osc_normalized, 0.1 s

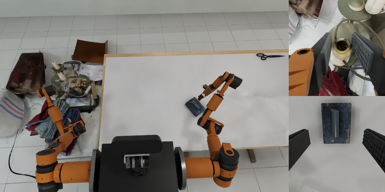R 516 -477 217, 12 7 -99, 52 -85 0, 71. L 657 690 146, 56 27 -78, 43 -90 0, 29. Camera -82 -19 1359, 48 -2 -88, -4 -100 1

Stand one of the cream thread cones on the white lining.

[0.000, 0.000, 0.000, 0.000, 0.000, 0.000, -1.00, 0.018, -0.007, 0.027, 0.000, 0.000, 0.000, 0.51]
